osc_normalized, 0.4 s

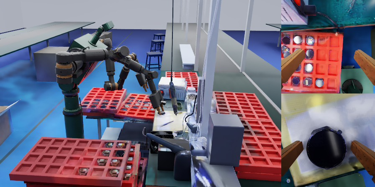R 528 12 21, 36 -10 -93, -27 -96 0, 61. L 401 237 114, 37 -2 -93, -8 -100 -1, 66. Camera 564 -1775 810, -10 93 -34, 99 10 0

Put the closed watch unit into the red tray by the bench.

[-0.015, -0.101, 0.164, -0.002, 0.002, 0.081, -0.67, 0.034, -0.052, -0.019, -0.001, 0.005, 0.000, -0.78]
